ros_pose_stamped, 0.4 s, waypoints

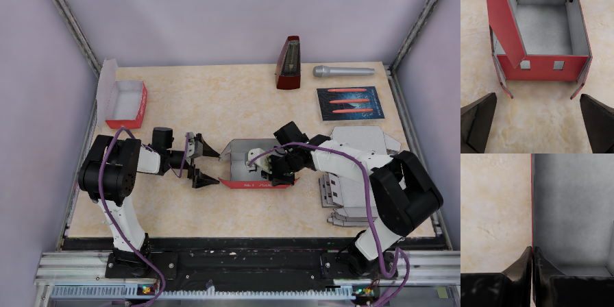R 241 -79 51, 1 54 -84, 100 -1 0, 2. L 298 100 47, 1 -98 -19, -100 -2 0, 90. Camera -165 19 969, 49 3 -87, 0 -100 -4
right_pose: {position: {x: 0.2414, y: -0.0791, z: 0.0514}, orientation: {x: -0.680, y: -0.677, z: -0.201, w: 0.198}}
right_gripper: {position: 0.0020}
left_pose: {position: {x: 0.2975, y: 0.1003, z: 0.0465}, orientation: {x: 0.551, y: -0.542, z: 0.452, w: 0.446}}
left_gripper: {position: 0.0896}

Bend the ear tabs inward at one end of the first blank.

right_gripper: {position: 0.0000}
left_pose: {position: {x: 0.2946, y: 0.0991, z: 0.0455}, orientation: {x: 0.554, y: -0.539, z: 0.446, w: 0.452}}
